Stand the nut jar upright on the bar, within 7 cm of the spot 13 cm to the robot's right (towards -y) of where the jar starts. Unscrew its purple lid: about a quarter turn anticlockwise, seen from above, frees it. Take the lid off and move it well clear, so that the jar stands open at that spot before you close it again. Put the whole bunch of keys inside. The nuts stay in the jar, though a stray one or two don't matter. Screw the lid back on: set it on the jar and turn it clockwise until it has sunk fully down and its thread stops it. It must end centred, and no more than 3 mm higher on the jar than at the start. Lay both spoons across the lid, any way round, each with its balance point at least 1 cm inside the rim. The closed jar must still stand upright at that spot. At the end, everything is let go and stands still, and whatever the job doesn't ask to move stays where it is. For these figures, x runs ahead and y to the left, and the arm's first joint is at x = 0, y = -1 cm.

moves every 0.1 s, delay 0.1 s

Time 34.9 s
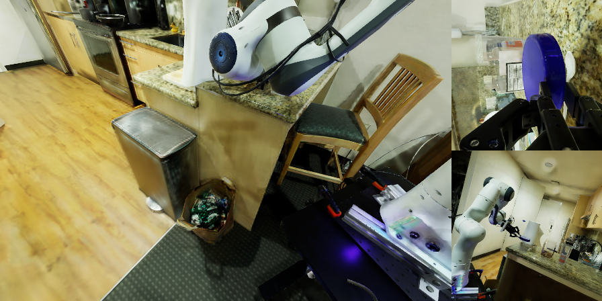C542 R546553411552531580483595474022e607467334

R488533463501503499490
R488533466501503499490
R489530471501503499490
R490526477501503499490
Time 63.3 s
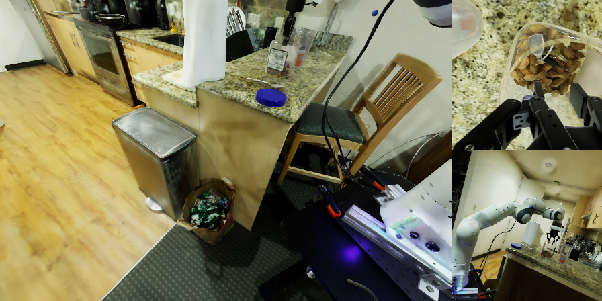C542 R573547484499600501458501409035e621494375

hold
hold
hold
hold
hold
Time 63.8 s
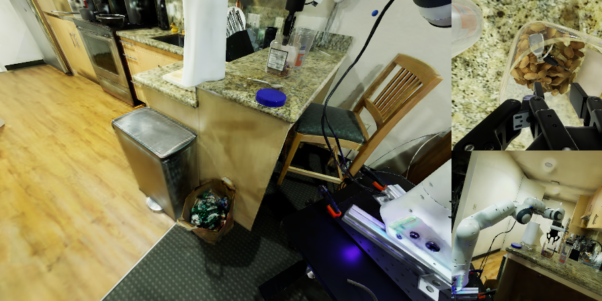C542 R573546484499600501459501409035e621494375

hold
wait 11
R500475500507500503500
R500453501514500506500
R498441494518501505500
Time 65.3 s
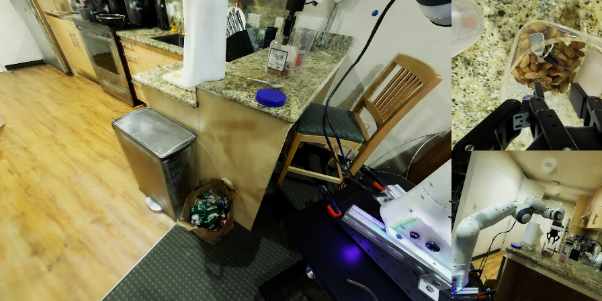C542 R572544485498600504459503409035e622492374

R499439483517501504500
R494463466514503500500
R490488456512504497500
R488508452511505495500
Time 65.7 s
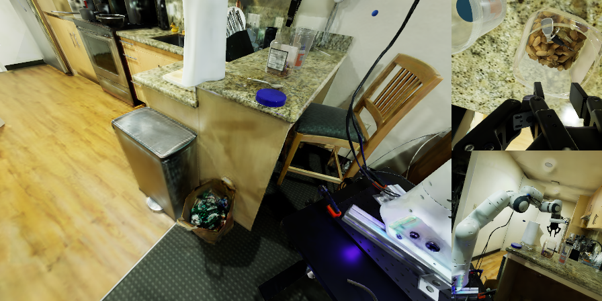C542 R570527482496598521461518410035e626477362

R490517451511506494500
R491518452512506494500
R491515452512506494500
R495508465510505496500
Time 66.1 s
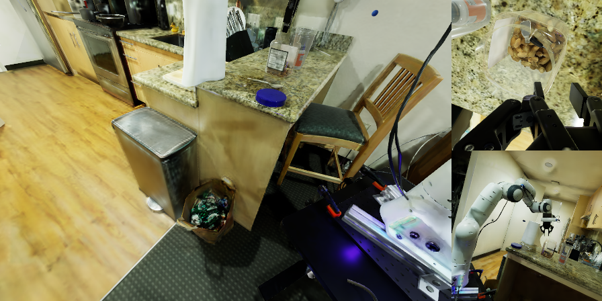C542 R564532467504595531460530413035e627467347

R494505466510505497500
R492504466511505497500
R488506463512505496500
R489504471510504498500
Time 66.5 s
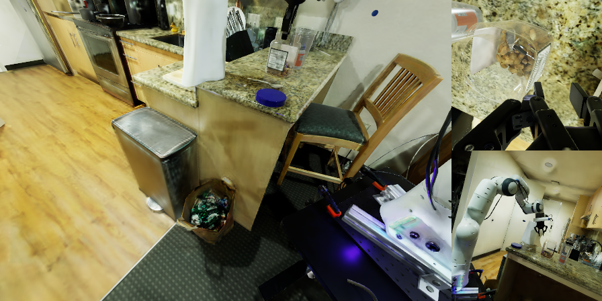C542 R563535458511592538460539417035e627462338

R487503469510504498500
R486503468511504498500
R484504464512505497500
R485502472510504499500
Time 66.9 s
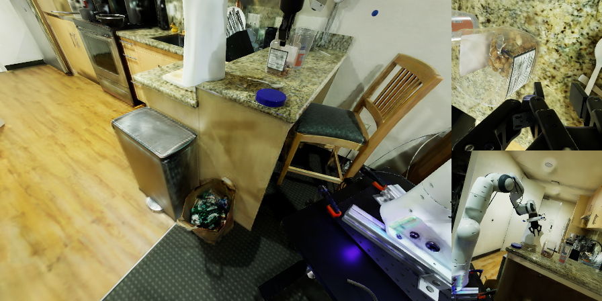C542 R559539446519587546462550422035e626460329

R484502470510503499500
R485502469511504499500
R483503464512504498500
R485501471509504499500
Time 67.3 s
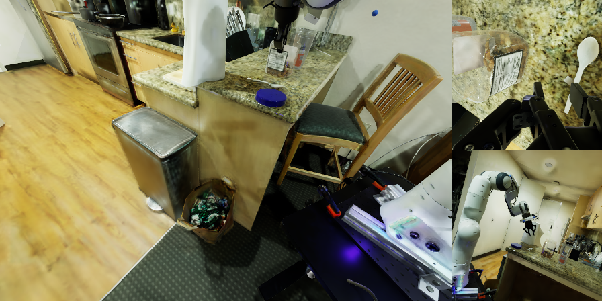C542 R555542436523581553463558428035e625459324

R486501469509504498500
R486500468510505498500
R483502463511505497500
R485500471509504498500
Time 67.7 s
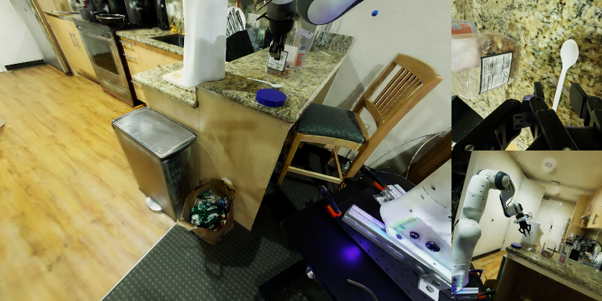C542 R551545426529575559465566433035e624458321

R484500469509504498500
R483501469510504498500
R481503464511505497500
R482503472508504499500
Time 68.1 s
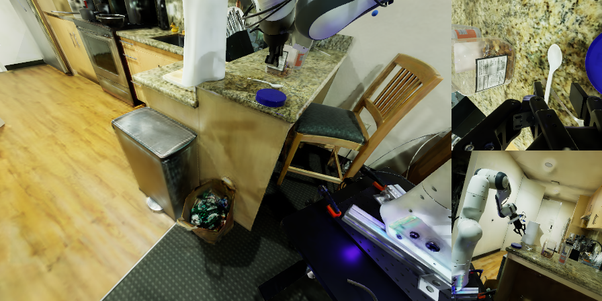C542 R549546417534569564468573439035e623459319

R479506470508504499500
R478508470509504498500
R476511466510504497500
R473519463511504497500
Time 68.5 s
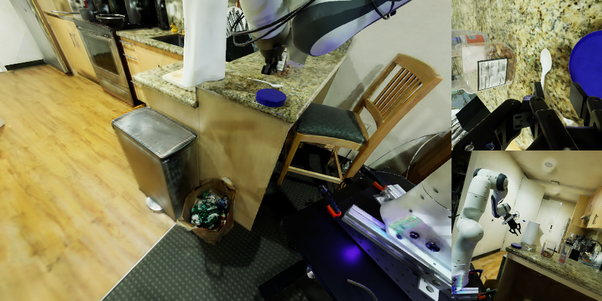C542 R546548407539560570471580447035e620459319

R472524463512505497500
R474524471510505497500
R475532479510505497500
R477538487509506497500
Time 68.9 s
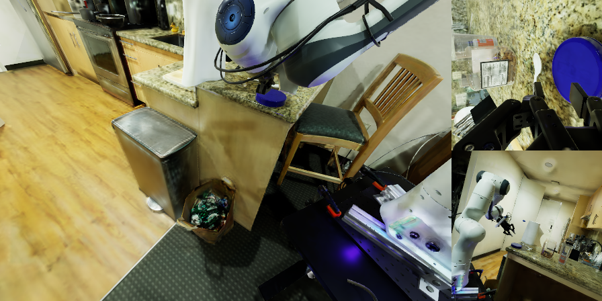C542 R543554395545547576477588458035e613462324

R479540491509506497500
R481541496507506498500
R483537499506505499500
R485531501505505499500
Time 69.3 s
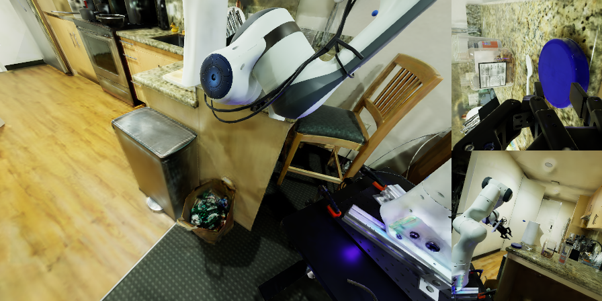C542 R541564392549537579482593467035e603469332

R486524502504505500500
R486517501503504501500
R486514500503504501500
R487512500503504501500
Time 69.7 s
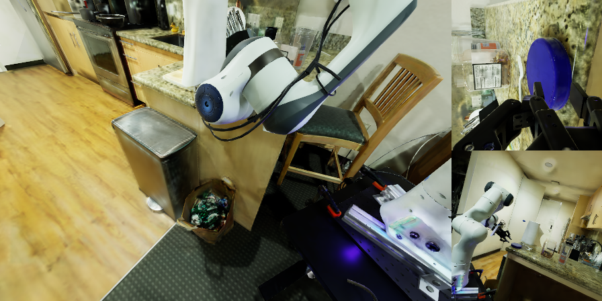C542 R540571392551533579484594471035e597474337

R488512500503503501500
R488513500503503501500
R489511500503503501500
R489511500503503501500
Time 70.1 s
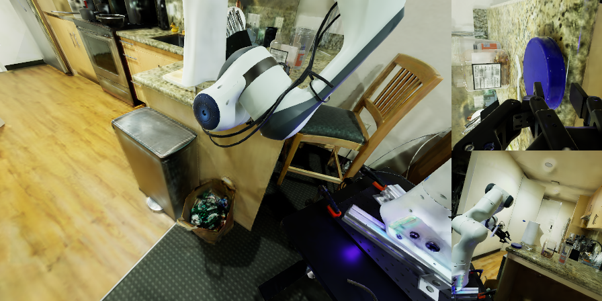C542 R540573393552531580485595473035e595476338

R489511500503503501500
R489509500502503502500
R489507500501503502500
R489505500501503502500
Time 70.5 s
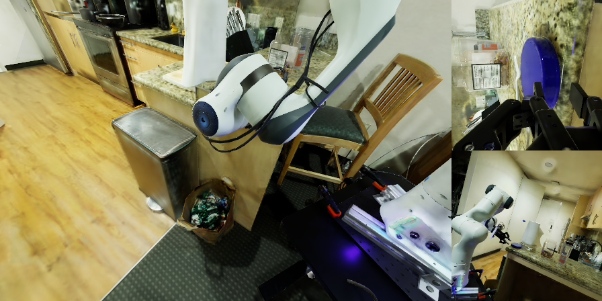C542 R540575393552529580486596474035e593478338

R489504500501503502500
R489504499501503502500
R490504499501503502500
R491504499501503502500
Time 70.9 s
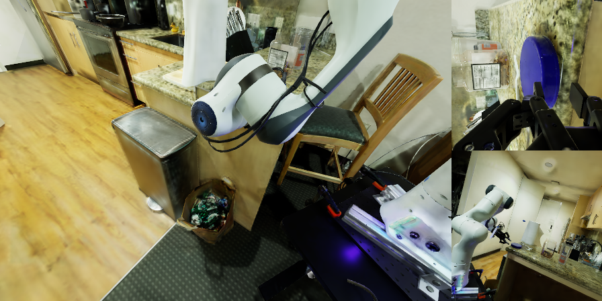C542 R539575393553529580485596475035e593478339

R494504499
R497502499
hold
hold
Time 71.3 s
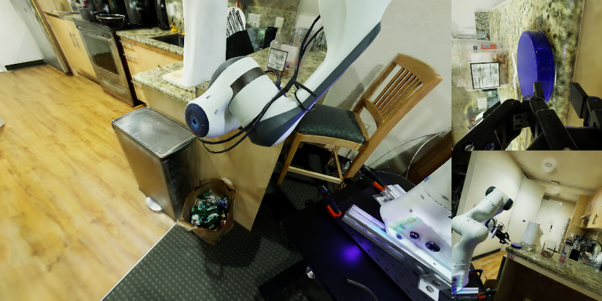C542 R537576393554529579483596476035e590481339

R502499499
R503499499
R502499499
R502499499
